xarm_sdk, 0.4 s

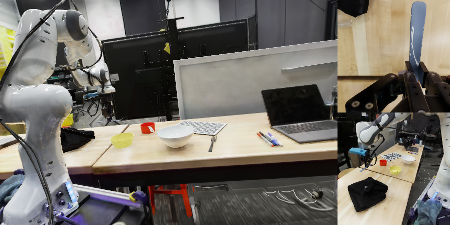R 593 213 91, -3 1 -100, 96 26 -2, 15. Camera -378 -590 367, 90 37 -23, 35 -93 -12
arm.set_servo_cartesian([593.2, 213.1, 90.5, -178.6, -0.9, 105.2])
arm.set_gripper_position(138)

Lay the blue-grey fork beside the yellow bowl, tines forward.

arm.set_servo_cartesian([541.1, 186.5, 97.4, -180.2, 0.1, 126.7])
arm.set_gripper_position(0)
